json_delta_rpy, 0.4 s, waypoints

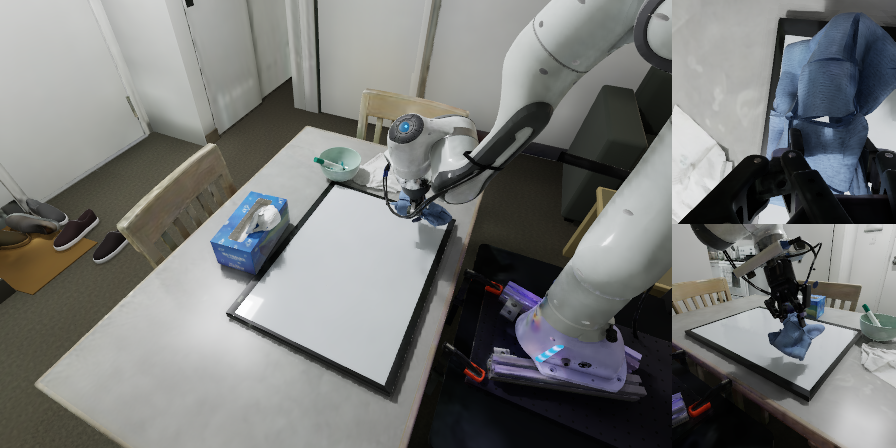R 376 -207 125, -12 -44 -89, -13 90 -42, 41. Camera 259 565 799, 31 -63 -71, -90 -44 0

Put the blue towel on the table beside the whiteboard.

{"arm": {"position": {"x": 29.2, "y": 135.3, "z": 22.6}, "rotation": {"roll": 0.1, "pitch": -0.1, "yaw": 0.0}, "grip": 0.01}}
